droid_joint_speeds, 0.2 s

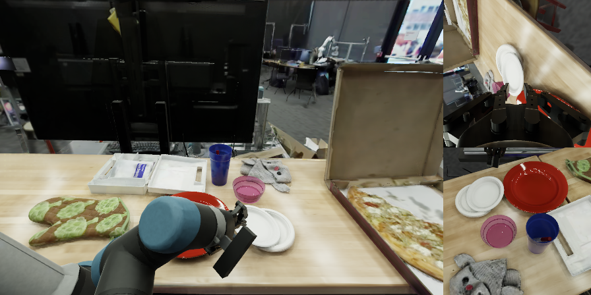R joints -241 -121 153 -159 -59 68, 384 -156 100, 70 -20 -69, -58 40 -71, 32. Camera 2 -239 535, 84 29 -47, 35 -94 4

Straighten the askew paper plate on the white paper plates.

[0.11, 0.39, 0.09, -0.53, -0.06, 0.10, 0.62]
